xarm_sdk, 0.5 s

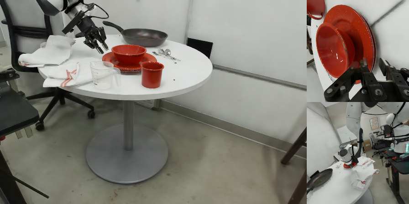R 622 -30 52, 21 -61 -76, -26 72 -65, 32. Camera -1 -801 357, 70 50 -52, 62 -78 7
arm.set_servo_cartesian([621.8, -30.3, 51.9, -139.7, -0.3, -160.7])
arm.set_gripper_position(308)

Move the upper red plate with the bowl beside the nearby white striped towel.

arm.set_servo_cartesian([626.0, -42.5, 35.2, -139.8, -0.4, -160.5])
arm.set_gripper_position(307)
